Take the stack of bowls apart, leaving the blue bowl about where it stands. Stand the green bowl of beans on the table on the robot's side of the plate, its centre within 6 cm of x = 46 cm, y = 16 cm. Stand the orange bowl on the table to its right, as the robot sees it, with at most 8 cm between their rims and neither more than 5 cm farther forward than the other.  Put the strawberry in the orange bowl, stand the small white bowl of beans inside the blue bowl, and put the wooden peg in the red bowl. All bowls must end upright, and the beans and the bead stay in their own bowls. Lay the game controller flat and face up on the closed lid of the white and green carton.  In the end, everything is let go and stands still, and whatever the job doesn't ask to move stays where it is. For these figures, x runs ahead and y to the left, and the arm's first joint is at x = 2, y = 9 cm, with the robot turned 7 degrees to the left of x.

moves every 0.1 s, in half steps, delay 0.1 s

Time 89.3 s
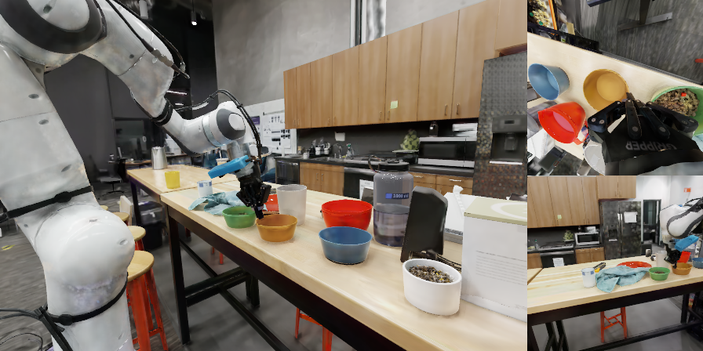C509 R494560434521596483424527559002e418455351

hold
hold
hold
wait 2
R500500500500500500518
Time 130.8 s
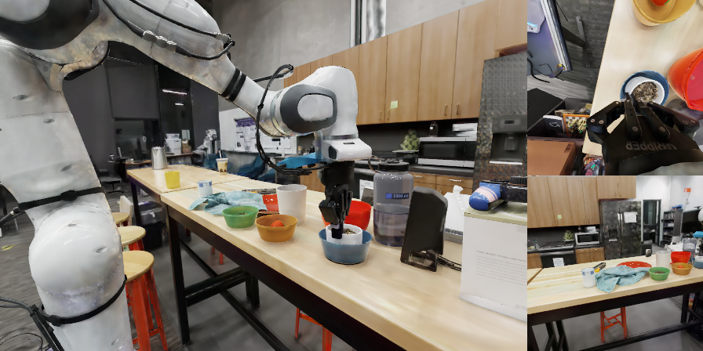C509 R538557385500600500561500579006e429455348

R503506499
R501504498
R501504498
hold
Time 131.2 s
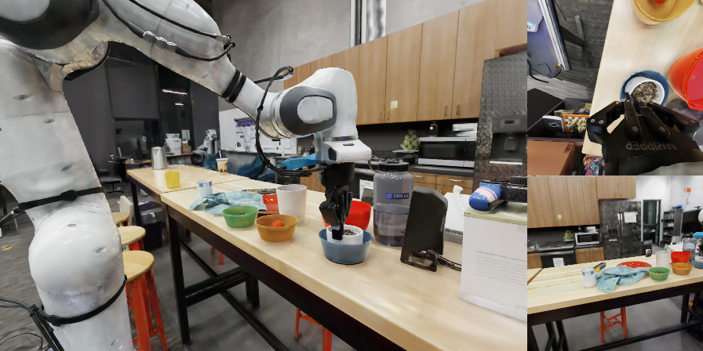C509 R538558385501600500561499579006e429455348

hold
hold
hold
hold
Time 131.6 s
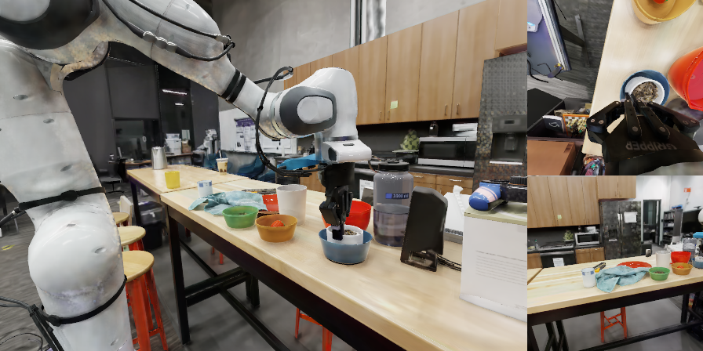C509 R538558385501600500561499579006e429455349

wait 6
R498502499499500502514
R500502500499500502514
R500502500499500502513
R499496502
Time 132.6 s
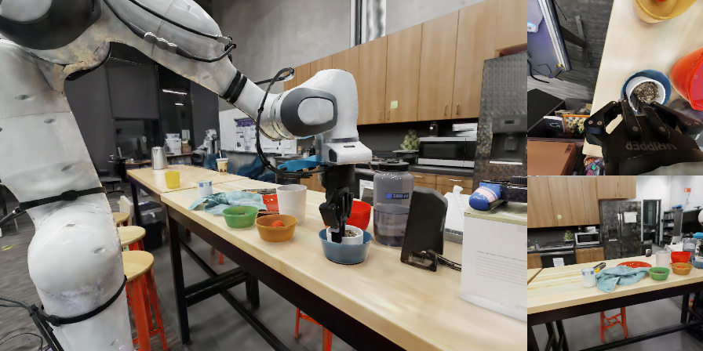C509 R538559384500600500562500579018e429455349

R495470503500500500540
R491446501500500500540
R473408498500500500540
R459376491500500500540
